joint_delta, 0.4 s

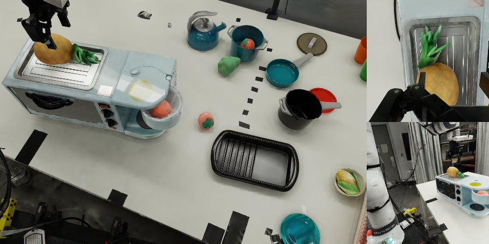R joints 1 4 9 -108 -3 111 -76, 569 88 315, -2 -4 -100, -100 4 1, 73. Camera 96 -322 874, 47 10 -88, 20 -98 0

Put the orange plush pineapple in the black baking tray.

R489529499546516495404499
